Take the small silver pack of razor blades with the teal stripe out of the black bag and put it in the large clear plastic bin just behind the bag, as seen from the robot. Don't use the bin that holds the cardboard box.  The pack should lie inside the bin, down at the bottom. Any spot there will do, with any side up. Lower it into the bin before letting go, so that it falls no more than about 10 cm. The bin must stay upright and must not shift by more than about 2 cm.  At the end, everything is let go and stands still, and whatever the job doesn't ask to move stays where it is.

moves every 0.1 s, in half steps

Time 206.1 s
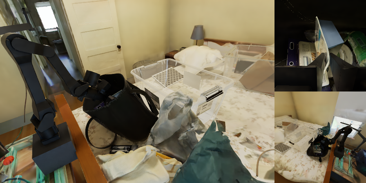C531 R454614423546569556569513428007

R460412485492490491493
R457404485492488491493
R464396485492488491494
R472394487494490490494
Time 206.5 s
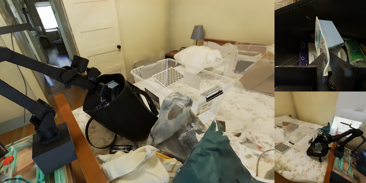C531 R447595420546569556574505433007

R484390489497494492494
R491388489
R501386490503500498494
R503388491505498497494
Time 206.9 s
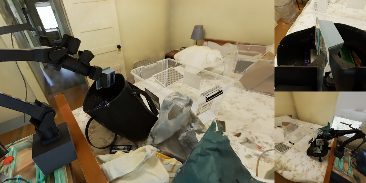C531 R446573418547568557576502435006

R506388491
R506388491503498498494
R505406492
R504426495503500498494
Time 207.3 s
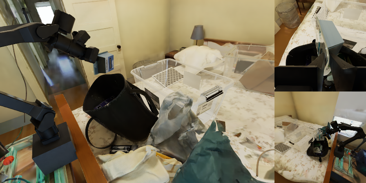C531 R447552416548566559576503435006

R503460498
R502486499
hold
hold
